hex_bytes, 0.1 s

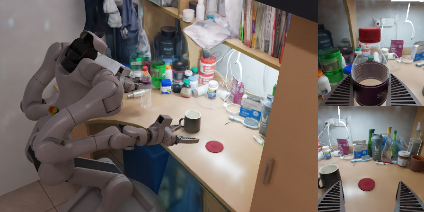R 136 1061 1324, 77 37 53, 57 -2 -82, 119. L -66 1059 1779, 78 31 54, 57 0 -82, 77. Camera 1256, 0 56 83, 100 0 0

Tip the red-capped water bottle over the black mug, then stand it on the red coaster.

80080080080080080001E84589386B7C480D88065E
